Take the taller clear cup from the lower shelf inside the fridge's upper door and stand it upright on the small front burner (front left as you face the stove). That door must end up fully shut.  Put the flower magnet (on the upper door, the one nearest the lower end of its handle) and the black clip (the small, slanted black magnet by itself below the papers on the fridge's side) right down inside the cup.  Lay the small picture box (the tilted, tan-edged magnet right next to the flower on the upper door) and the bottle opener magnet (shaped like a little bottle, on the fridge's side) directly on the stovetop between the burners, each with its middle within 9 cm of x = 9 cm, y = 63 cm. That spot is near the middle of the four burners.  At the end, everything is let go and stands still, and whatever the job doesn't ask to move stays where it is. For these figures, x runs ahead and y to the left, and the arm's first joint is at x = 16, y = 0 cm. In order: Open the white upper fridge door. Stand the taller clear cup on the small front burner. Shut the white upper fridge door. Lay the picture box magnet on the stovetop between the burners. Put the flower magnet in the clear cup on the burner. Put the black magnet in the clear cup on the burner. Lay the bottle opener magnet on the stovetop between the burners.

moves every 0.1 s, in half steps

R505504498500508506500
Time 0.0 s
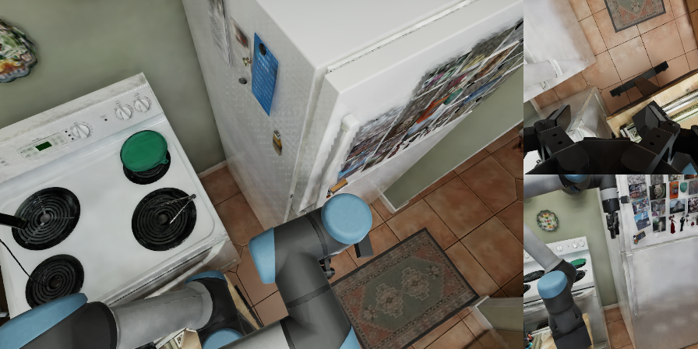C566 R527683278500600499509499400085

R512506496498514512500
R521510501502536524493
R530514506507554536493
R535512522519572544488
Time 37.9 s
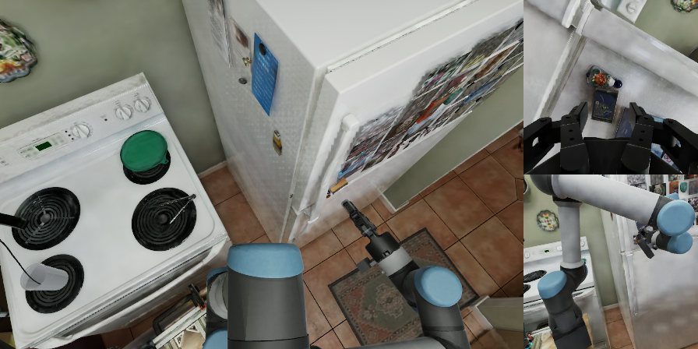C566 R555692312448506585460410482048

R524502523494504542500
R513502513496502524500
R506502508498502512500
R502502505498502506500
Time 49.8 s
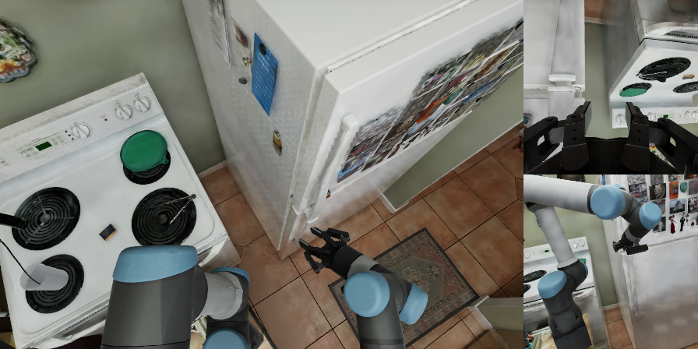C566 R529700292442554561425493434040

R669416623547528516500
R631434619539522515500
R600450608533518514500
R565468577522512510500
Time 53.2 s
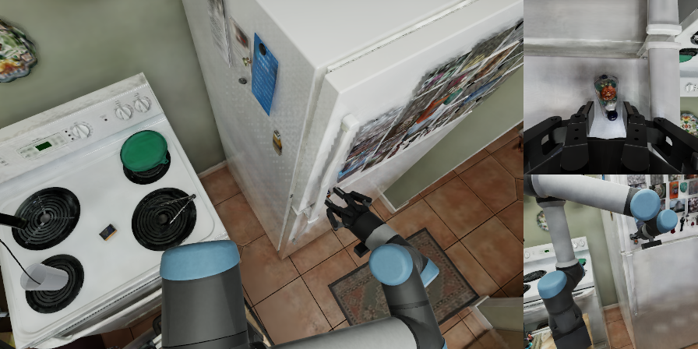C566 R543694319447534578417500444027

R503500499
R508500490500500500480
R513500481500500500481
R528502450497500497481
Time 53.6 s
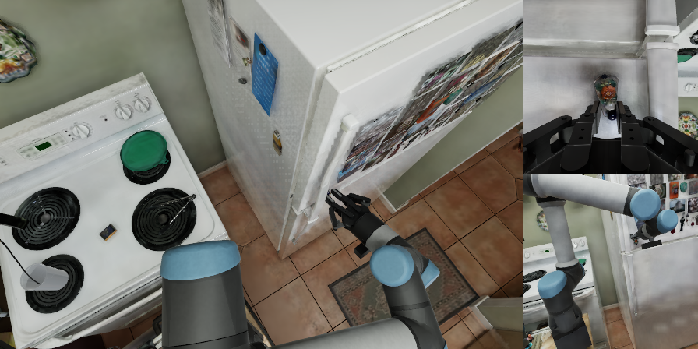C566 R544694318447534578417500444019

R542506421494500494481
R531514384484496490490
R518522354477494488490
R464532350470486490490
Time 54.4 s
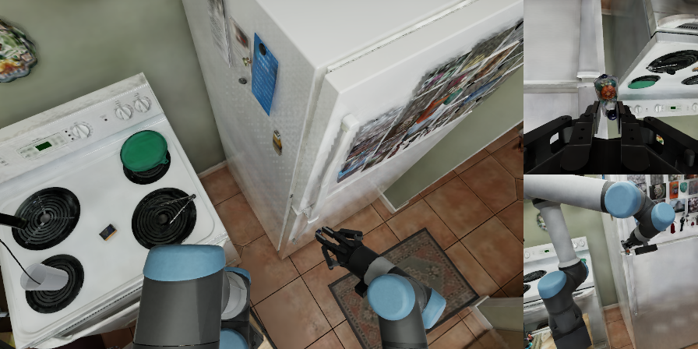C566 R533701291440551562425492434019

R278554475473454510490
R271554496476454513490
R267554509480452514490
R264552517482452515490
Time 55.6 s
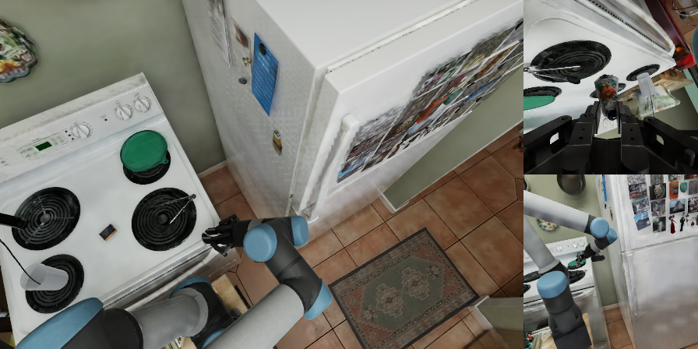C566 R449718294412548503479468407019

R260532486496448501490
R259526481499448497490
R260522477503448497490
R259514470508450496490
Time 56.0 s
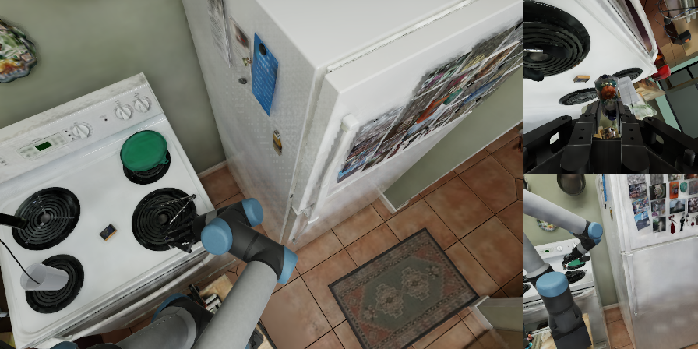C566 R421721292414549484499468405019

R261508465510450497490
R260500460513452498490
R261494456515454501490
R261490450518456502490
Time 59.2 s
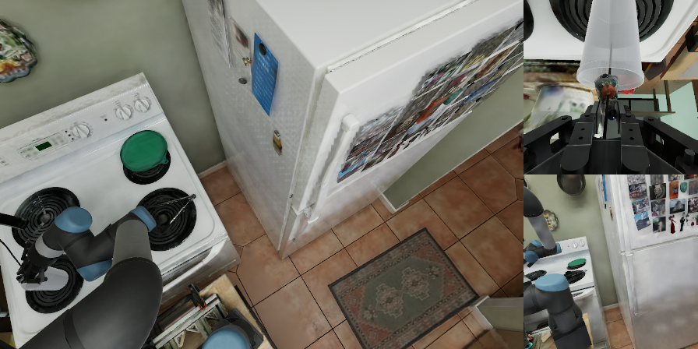C566 R317726266427553457551500414018

R487566489
R494550492
R498534493
R502522494
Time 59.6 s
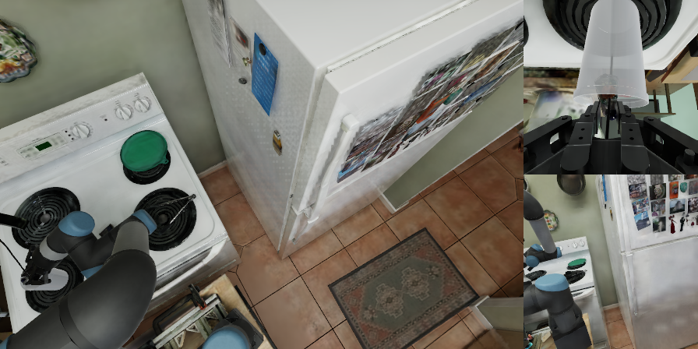C566 R315732265427553457551500414018

R501516496
R503510497501500498514
R503508497501500498508
R503506497501500498508
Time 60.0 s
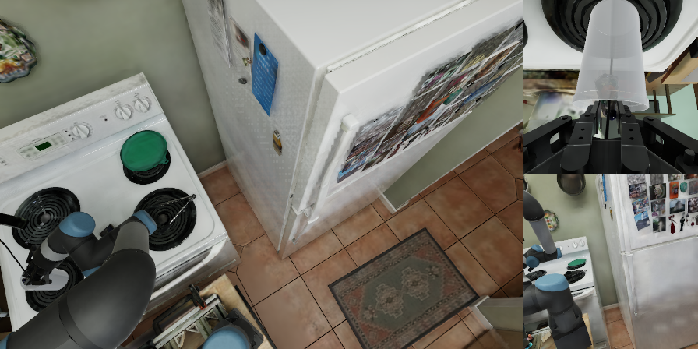C566 R315733265427553457551500414021

R503504497500500500508
R501502496
R501500498
hold
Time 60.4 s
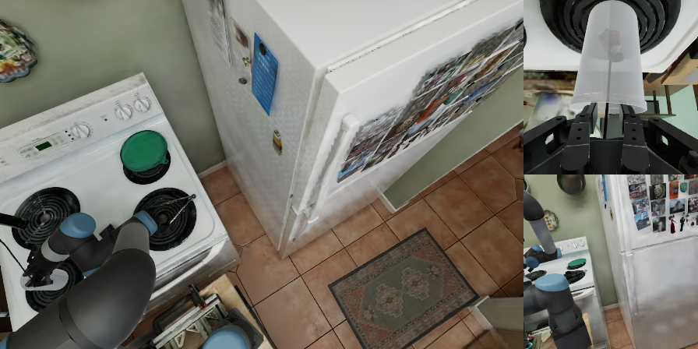C566 R316733265427553457551500414026

hold
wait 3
R506490506
R513480511503502499500
R537456527508506496500
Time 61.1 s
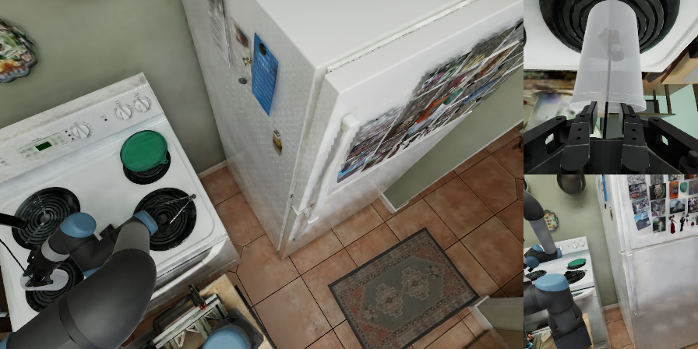C566 R316733265427553457551500414026

R562434542515508494500
R595416562527516488500
R623406578539522484500
R651404596554528478500
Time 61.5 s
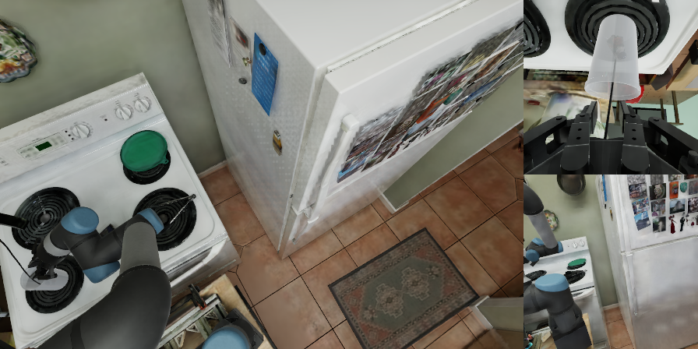C566 R326724271427560466546506411026

R667406610564534473500
R678408622572536468500
R683410632578538463500
R685408639582540458500
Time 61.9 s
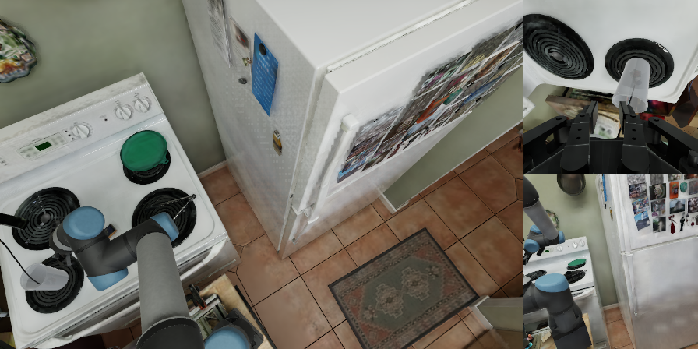C566 R346713286433574496535527410026

R685406644583540454500
R687404646584542453500
R686404648583542450500
R686402648579542447500
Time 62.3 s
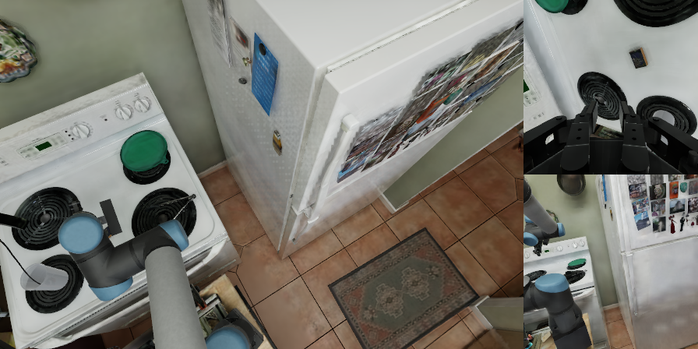C566 R367703303450580533528551419026

R687400646578544444500
R687396644573546440500
R688392642571546440500
R689388641566548438500
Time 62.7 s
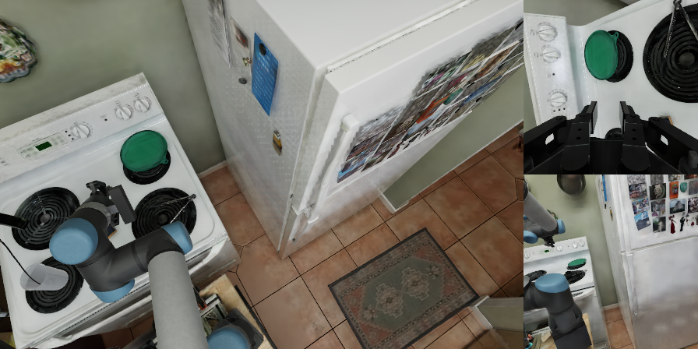C566 R389692321478574564529567432026

R687384638564550437500
R688382636559552438500
R687380632556554437500
R689378628551558437500
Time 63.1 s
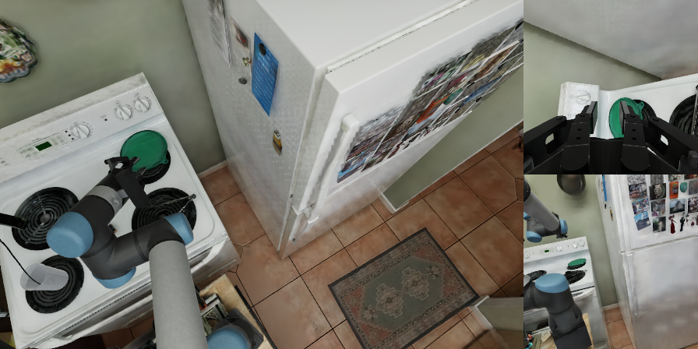C566 R412679338511557582535575444026

R688378625547560438500
R689376622542564438500
R690376618540568440500
R692378612536572443500
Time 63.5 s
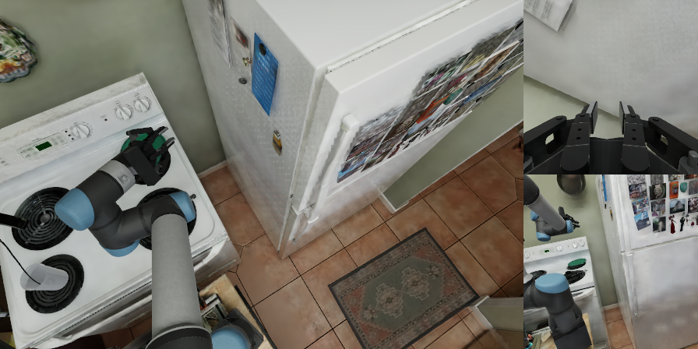C566 R434664353544534583540575448026

R693382608535576447500
R693392602533578454500
R691404597531580460500
R664428577525570470500
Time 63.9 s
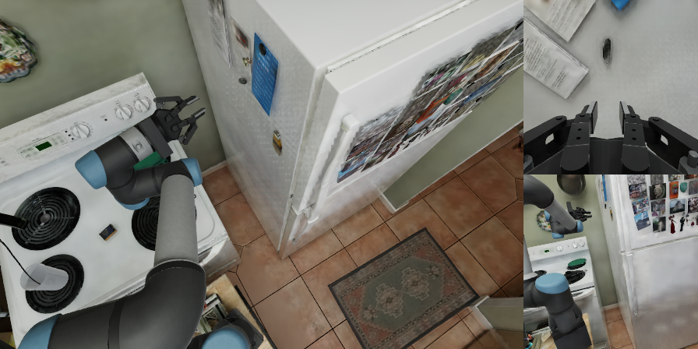C566 R457651367573510568539575446026

R634448560518558479500
R591470537513540487500
R556482521507524492500
R532490511504514495500
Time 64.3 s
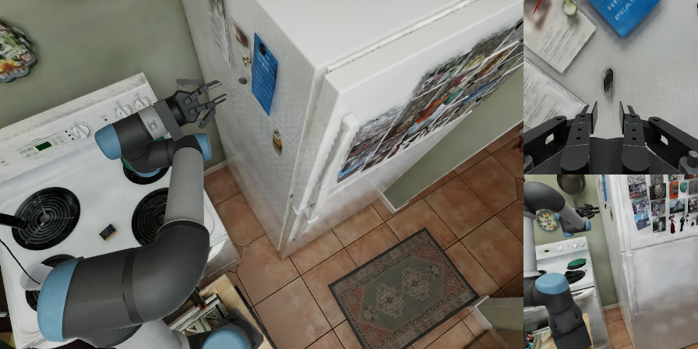C566 R469646373585501553534575444026

R518494504503508499500
R510494501
R506496500
R504496499
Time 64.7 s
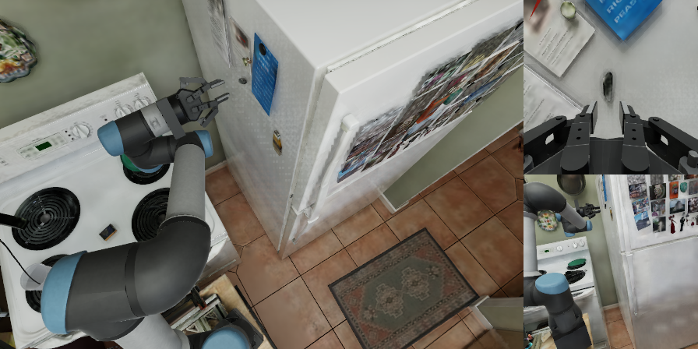C566 R471646373586500551533576444026

hold
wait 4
R508500507
R520502515
R539502528499498497500
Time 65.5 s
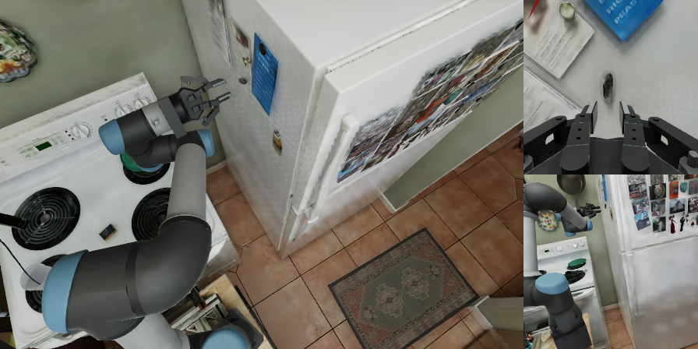C566 R472646374586500551533576444026

R556504540
R556504540
R551504536
R538504526
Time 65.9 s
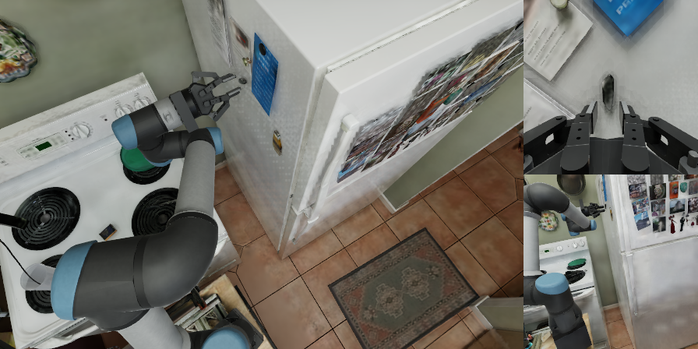C566 R478646378586500551534575444026

R524502517
R511502510
R506502506
R501502504
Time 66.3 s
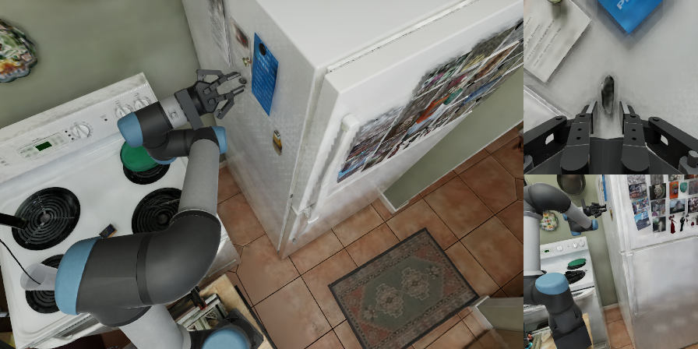C566 R480646379586500551534575444026

hold
hold
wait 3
R501500498500500500474
R499500497500500500474
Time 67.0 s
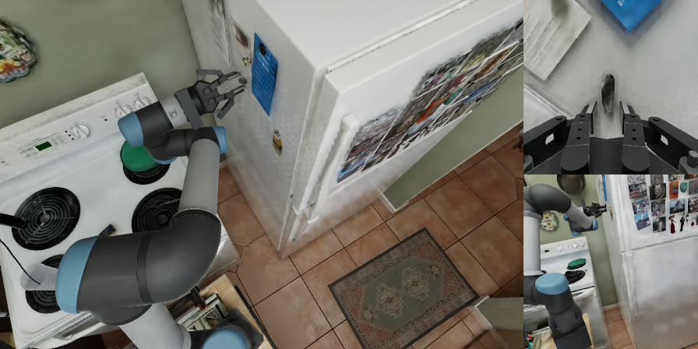C566 R480646380586500551534575443026

R499500497500500500474
hold
R488500492499498502487
R477502486499498502490
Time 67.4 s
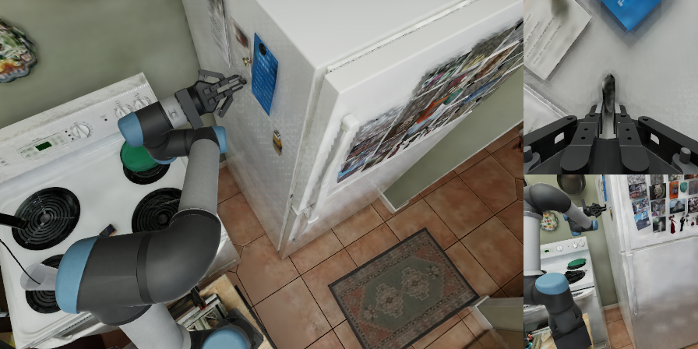C566 R480646380586500551534575443010

R443510470494486504490
R411516453490476509490
R375536434486460516490
R346552418481446525490
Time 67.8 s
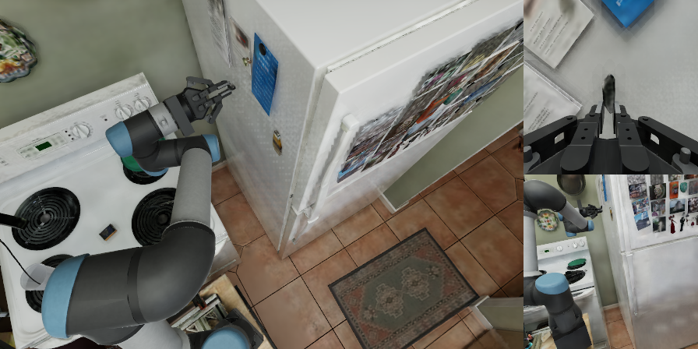C566 R471649375581505559537574444010

R329574406476436534490
R318590396474430540490
R314604388469430547490
R314612382467432552490
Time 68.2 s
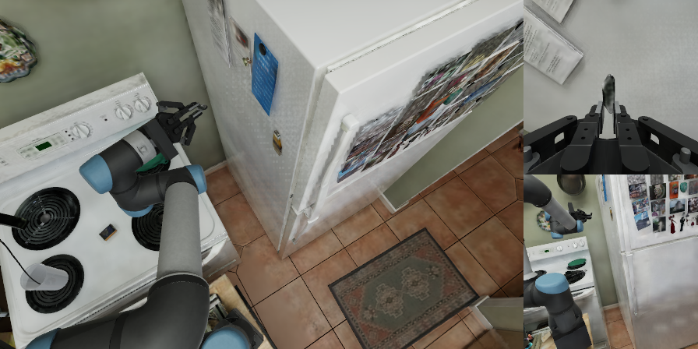C566 R449658364559522577541574447010

R314616377464434555490
R315618373463436559490
R316616370460440560490
R317614368456442561490
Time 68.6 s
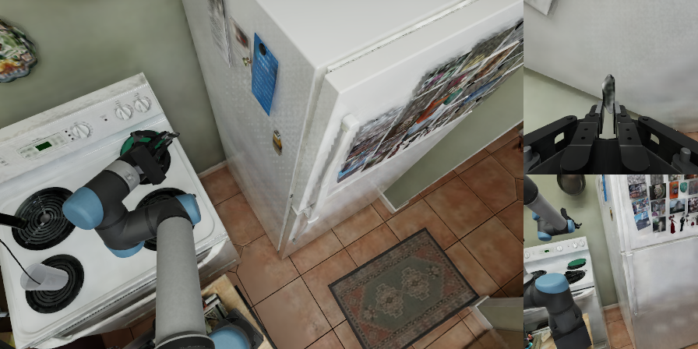C566 R427672350528545584538576447010

R316612365453446562490
R317610361449448563490
R318606359445450562490
R319604356443452563490
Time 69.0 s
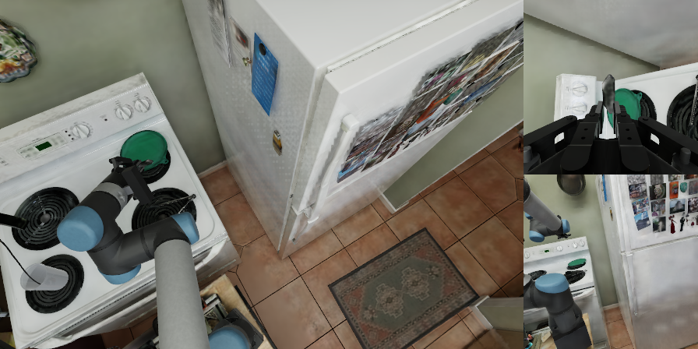C566 R405685335495565576531573439010

R320600354439452562490
R320596352435454560490
R321592350431456559490
R322588346427456558490
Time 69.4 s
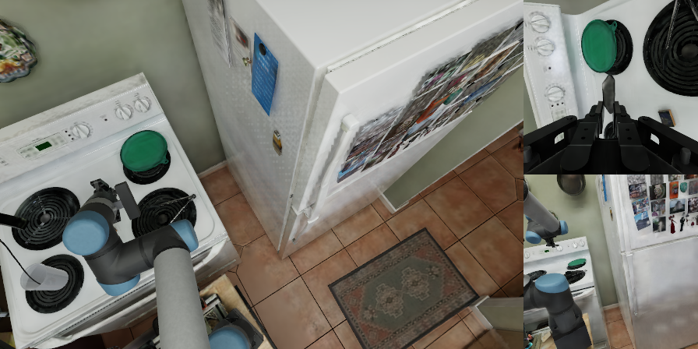C566 R383697318464577553527563427010

R323586344422458554490
R323584342421458553490
R326580341417460550490
R326576341414460547490
